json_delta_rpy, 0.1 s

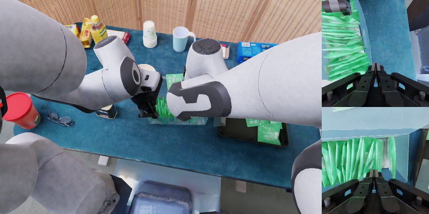R 381 -5 108, 0 -3 -100, 23 -97 3, 1. L 309 124 117, -8 -42 -91, -99 -6 12, 2. Camera -4 -3 810, 45 15 -88, 31 -95 0

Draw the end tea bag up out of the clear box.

{"right": {"position": {"x": 0.0, "y": -0.3, "z": -0.3}, "grip": 0.00}, "left": {"grip": 0.00}}
